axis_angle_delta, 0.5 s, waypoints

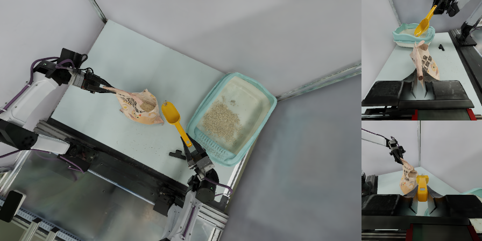R 323 -197 302, 52 83 22, 84 -54 5, 21. L 371 179 254, 12 -99 -7, -99 -11 -13, 12. Camera 313 -176 907, 11 4 -99, 44 -90 1

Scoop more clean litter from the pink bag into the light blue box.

right position: 0.5 -5.7 0.5; rotation: 0.41 -0.19 -0.89 20.0; gripper: 0.0
left position: 0.8 0.3 -0.1; rotation: 0.05 0.91 0.40 2.2; gripper: 0.0
